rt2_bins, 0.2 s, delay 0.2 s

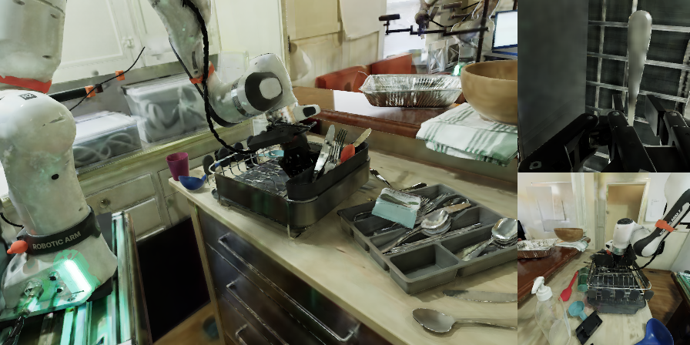R 563 10 70, 15 -31 -94, -42 84 -34, 24. Camera 182 -657 484, 31 85 -43, 92 -39 -10

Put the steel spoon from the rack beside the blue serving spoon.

0 128 128 128 128 128 128 184
